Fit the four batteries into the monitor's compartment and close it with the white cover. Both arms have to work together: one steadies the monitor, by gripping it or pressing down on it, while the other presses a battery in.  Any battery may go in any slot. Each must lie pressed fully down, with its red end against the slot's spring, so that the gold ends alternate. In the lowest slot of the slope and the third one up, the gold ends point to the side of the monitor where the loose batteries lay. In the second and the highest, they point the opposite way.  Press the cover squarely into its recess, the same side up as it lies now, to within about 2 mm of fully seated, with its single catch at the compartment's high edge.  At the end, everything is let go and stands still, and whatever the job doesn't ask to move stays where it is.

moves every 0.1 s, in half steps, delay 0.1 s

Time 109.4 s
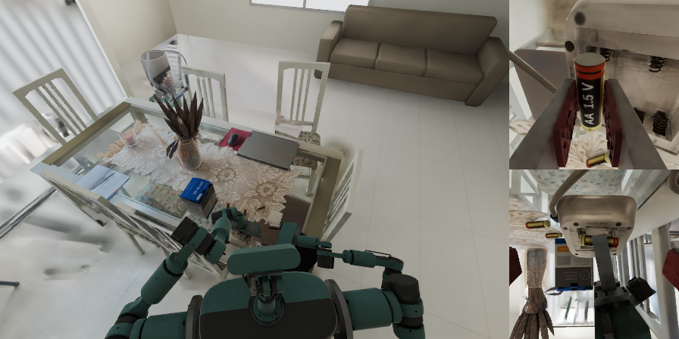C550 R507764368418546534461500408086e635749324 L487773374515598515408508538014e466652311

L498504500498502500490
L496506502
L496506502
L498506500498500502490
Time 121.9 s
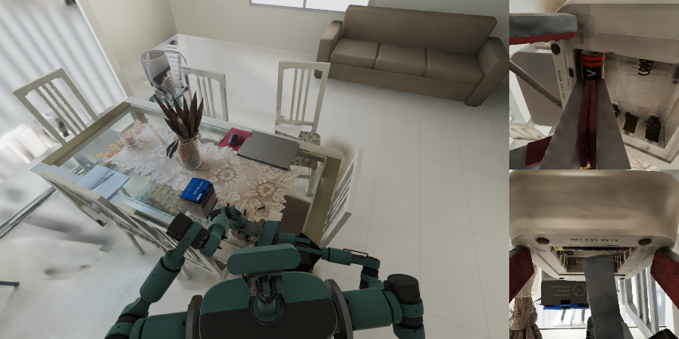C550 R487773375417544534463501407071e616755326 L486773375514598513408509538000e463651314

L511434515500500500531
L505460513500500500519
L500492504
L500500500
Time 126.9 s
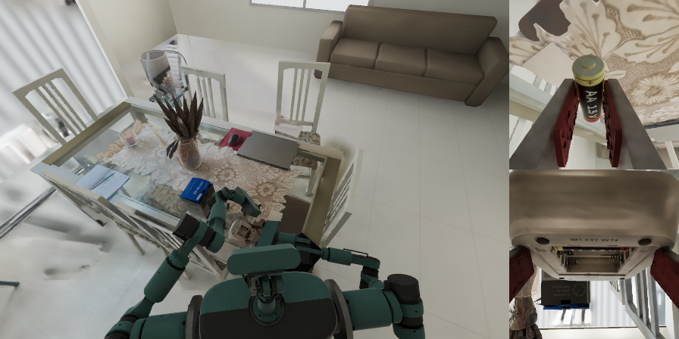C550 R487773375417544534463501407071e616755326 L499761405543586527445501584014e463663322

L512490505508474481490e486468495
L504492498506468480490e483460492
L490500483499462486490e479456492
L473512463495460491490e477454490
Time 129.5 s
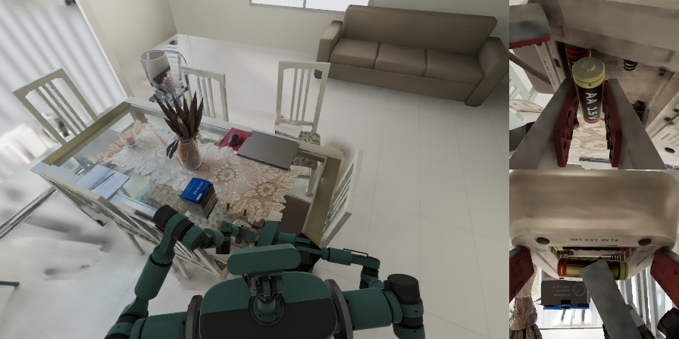C550 R487773375417544534463501407071e616755326 L484773377524590537409508540014e453644317

hold
hold
hold
hold
L500500500500502500514
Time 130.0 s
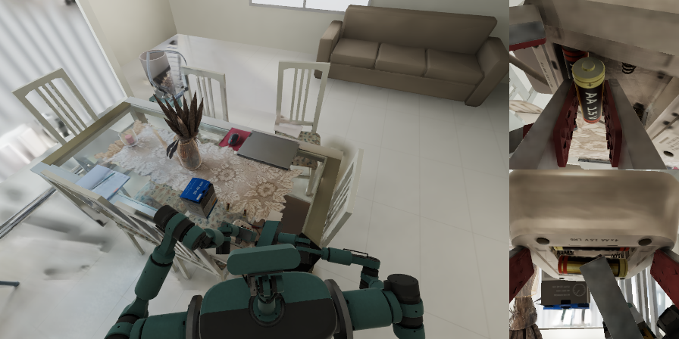C550 R487773375417544534463501407071e616755326 L484773377524590537408508539014e453644317

L500500500500500500506
hold
hold
hold
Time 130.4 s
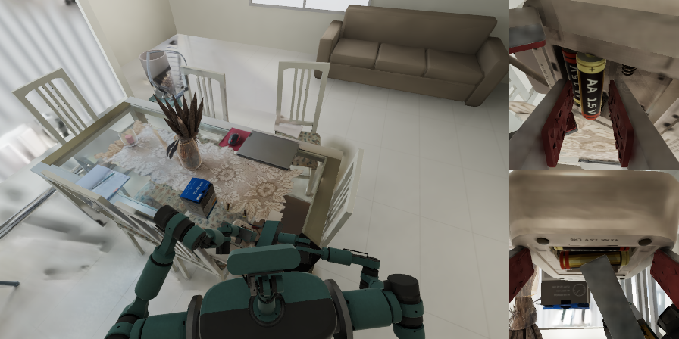C550 R487773375417544534463501407071e616755326 L484773377524590537409508540020e453644317

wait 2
L506480499
L515460493
L510470497500500500480
L502488500500500500480
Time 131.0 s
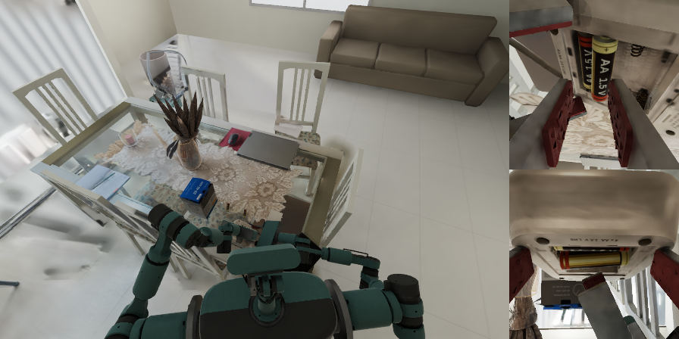C550 R487773375417544534463501407071e616755326 L485769376524590537408508539013e450641317

L500498500500500500495
hold
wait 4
L500502504
L501506510
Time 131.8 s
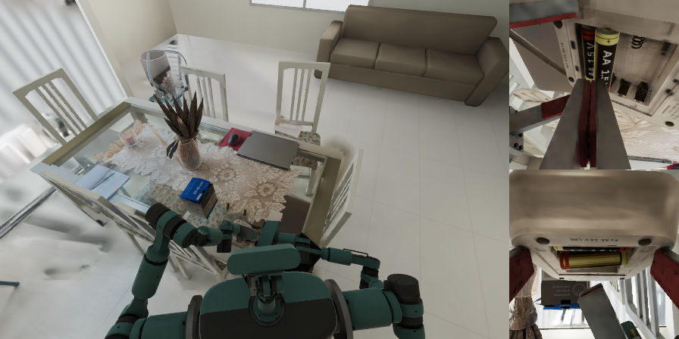C550 R487773375417544534463501407071e616755326 L486768376524590537408508539000e449641317

L501508512
L499508512
L499508510
L499510510
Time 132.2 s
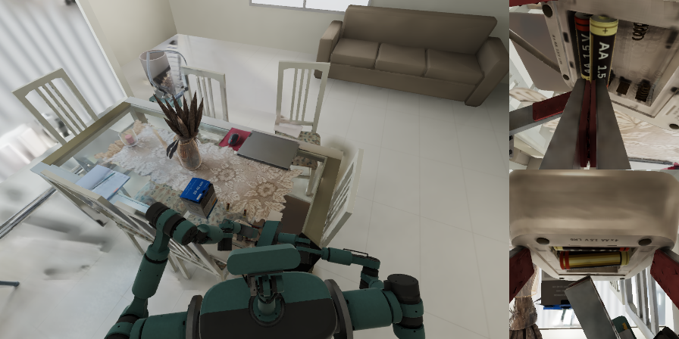C550 R487773375417544534463501407071e616755326 L486769379524590537408508539000e448642320

L497508508
L496508502
L496508502
L496506502
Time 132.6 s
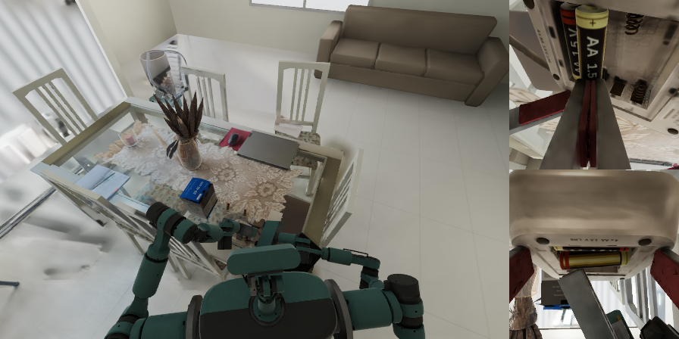C550 R487773375417544534463501407071e616755326 L485771380524590537408508539000e447644321

L496506502
L496508502
L496506500
L498504500
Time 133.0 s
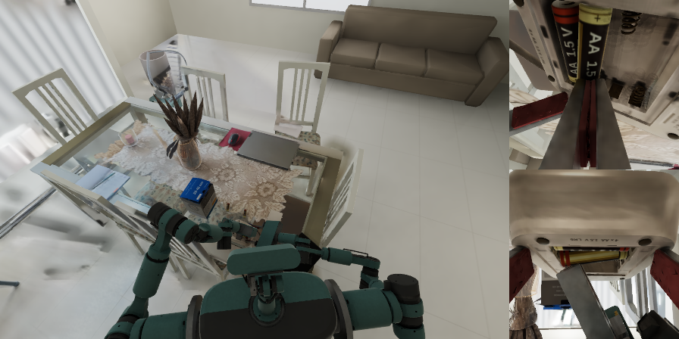C550 R487773375417544534463501407071e616755326 L485771381525589538408509539000e448644321

L498504500
L496504500
L498504500
L498504500
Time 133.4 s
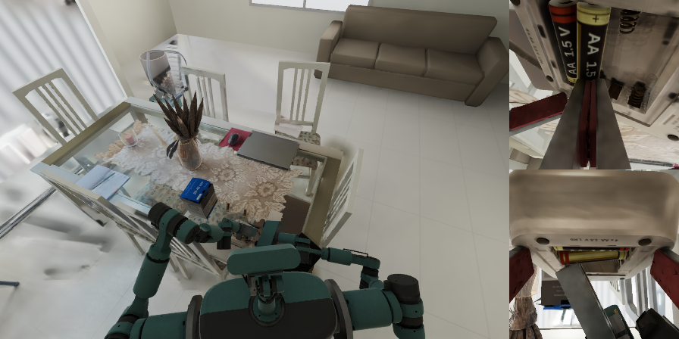C550 R487773375417545534463501407071e616755326 L485772381525589538408509539000e448645321

L496504500
L498504500
L498504500
L498504500
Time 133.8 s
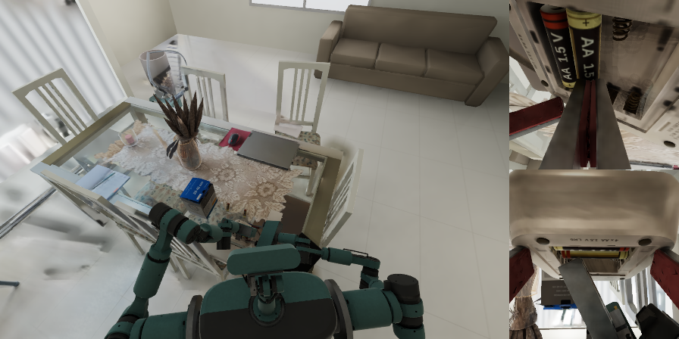C550 R487773375417544534463501407071e616755326 L484773381524589538408508539000e449645321

L498504500
L498504500
L500500500
hold
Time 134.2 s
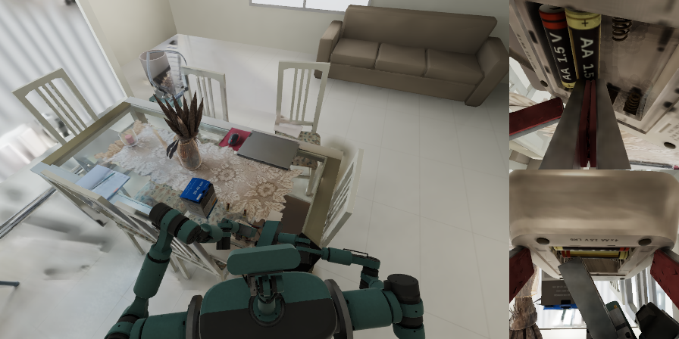C550 R487773375417545534463501407071e616755326 L484773381525589538408509539000e449645321

hold
L498498498
L498496498
hold
L502488498
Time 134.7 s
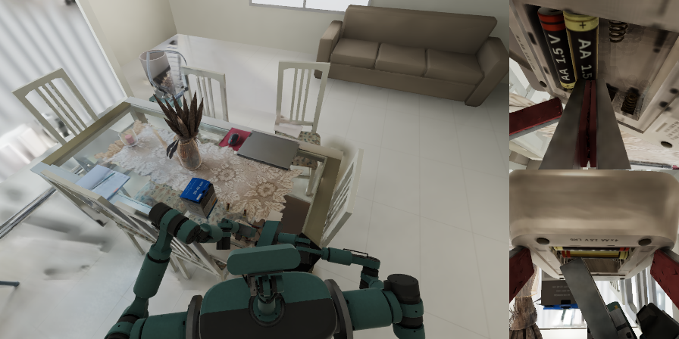C550 R487773375417544533463501407071e616755326 L483773381524589538408508539000e448645321

L506478497
L502454504500500500540
L495434514500500500540
L495458512500500498527
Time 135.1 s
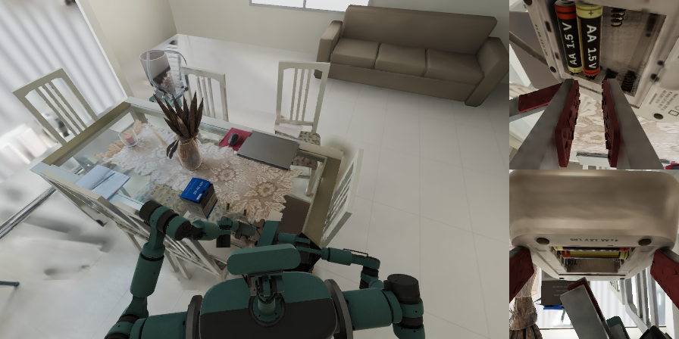C550 R487773375417544533463501407071e616755326 L483766381523590537408508539022e442641322

L498490504500500498509
hold
hold
hold
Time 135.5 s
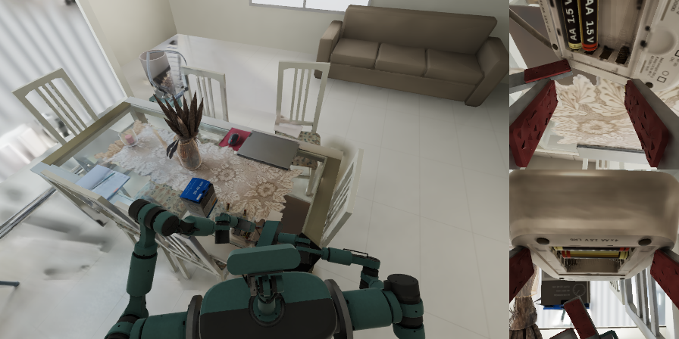C550 R487773375417544533463501407071e616755326 L483762382524589537408509539040e435639324

L499502508500496500500e504504502
L497504530502490500500e501514512
L493506556502482502500e494528523
L485510575502474502500e489542535
L474518586500466502500e486554541
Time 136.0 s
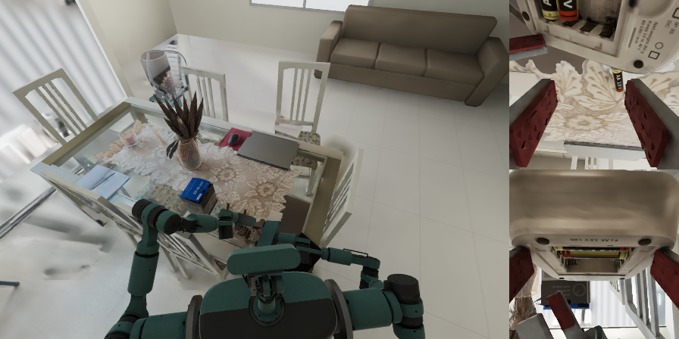C550 R487773375417544533463501407071e616755326 L482763391519589541405507530040e435644327

L459526586498462504500e486566543
L448532579494456503500e484572543
L439538566492456503500e484576539
L435544548490456503500e487574533
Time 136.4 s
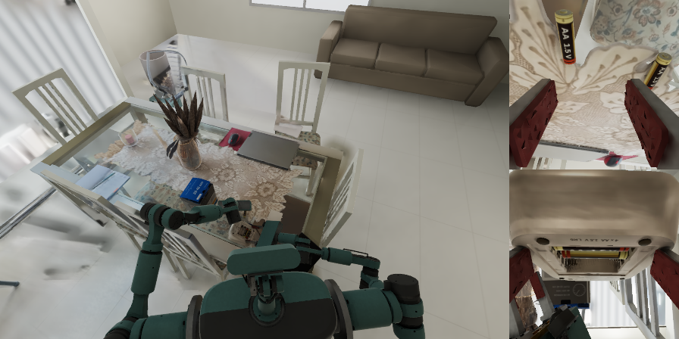C550 R487773375417544533463501407071e616755326 L472768410504590543400504500040e432657336

L434544534488460503500e488570525
L442540518488466503500e490560519
L455532508490474501500e493546513
L474520503494486501500e495528508
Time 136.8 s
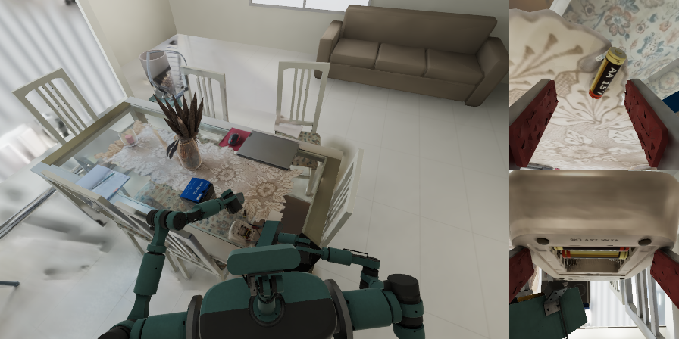C550 R487773375417544533463501407071e616755326 L459776417491593535404501472040e429670341

L490508499e498510502
hold
hold
hold
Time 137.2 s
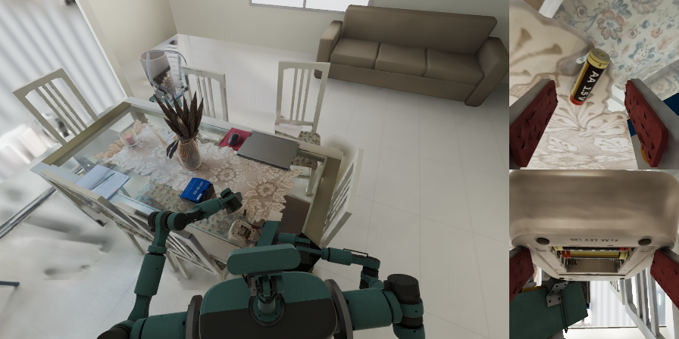C550 R487773375417544533463501407071e616755326 L456777417488594532405500467040e429674342

hold
L504508502500498498500
L508514505
L503520506
L499526508
L497524506
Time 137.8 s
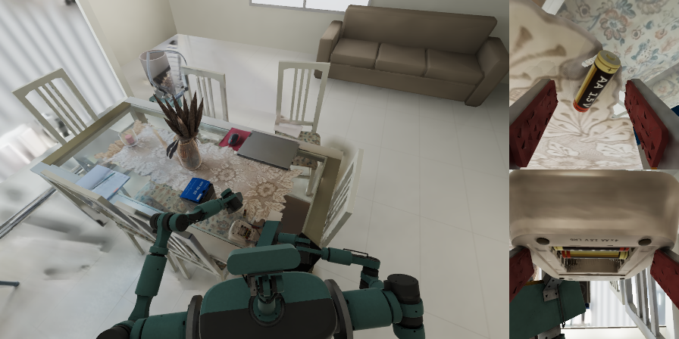C550 R487773375417544533463501407071e616755326 L457780419489594533406501467040e429677342

L500514502500500500467
L500504500502500500467
L500500500500500500482
L500500500500500500494
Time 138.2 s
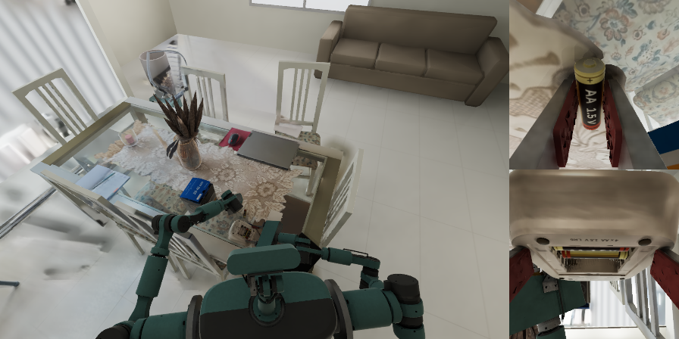C550 R487773375417544533463501407071e616755326 L456783419489594533406501466014e430680342

L500500500500500500494
L500498500500500500494
L500490498
L498476500
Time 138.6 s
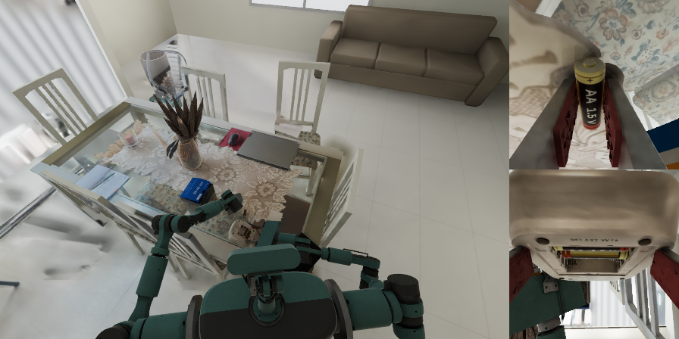C550 R487773375417544533463501407071e616755326 L456783419489594533406500467014e430678342

L508454485
L517438470
L523430466
L526426464
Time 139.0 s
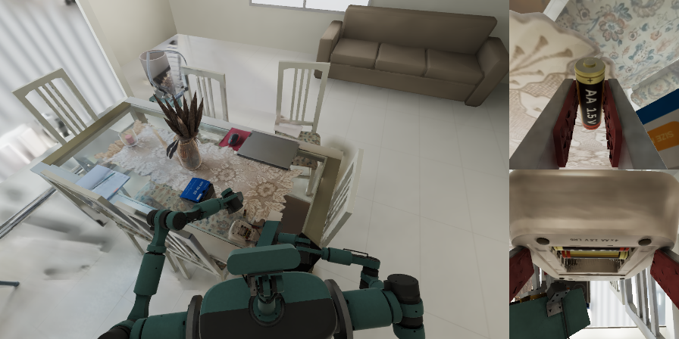C550 R487773375417544533463501407071e616755326 L459773415489594533406500466014e429668340

L524428462
L524428462
L514458481
L504488498
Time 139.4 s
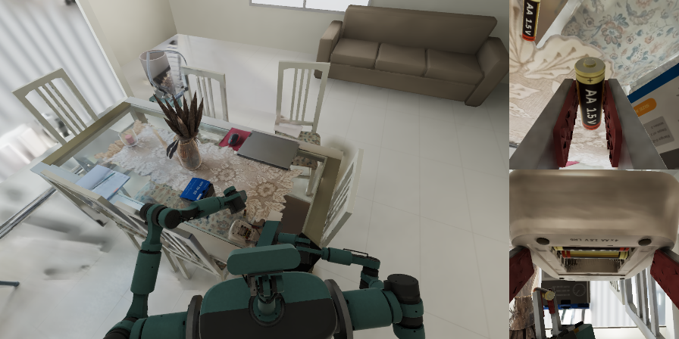C550 R487773375417544533463501407071e616755326 L464759407489594533406501467014e430656336

hold
hold
hold
L500500498500498500490e502500500
L500500498500492498490e502502500
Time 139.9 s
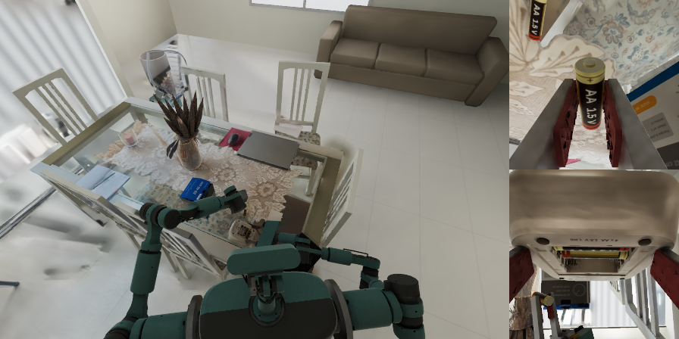C550 R487773375417544533463501407071e616755326 L465758407489594533406501466014e430655335

L500502496498484496490e504504500
L503504492499476494490e506506501
L505504490499470492490e506506501
L505506488499464490490e508506501
